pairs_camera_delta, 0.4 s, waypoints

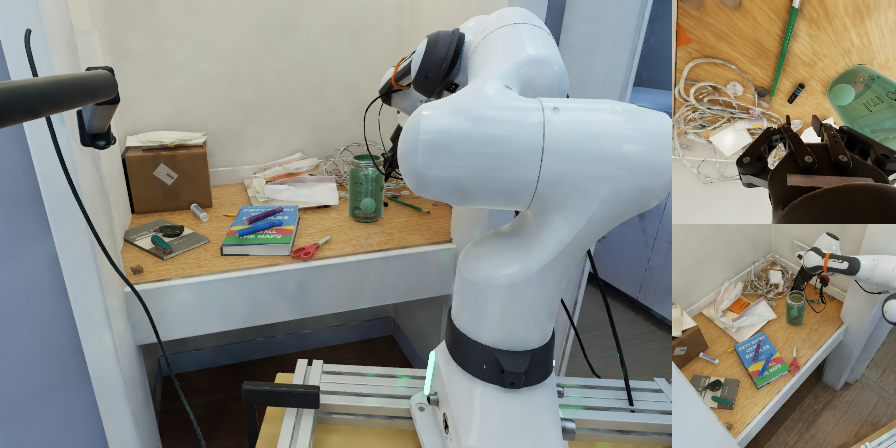R 131 -131 1340, -43 74 52, -55 24 -80, 42. Camera 482, 0 -92 -39

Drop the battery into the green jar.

position x=-2 y=+44 z=+24 rotation rx=-0.4 ry=+7.9 rz=+7.3 grip=-1
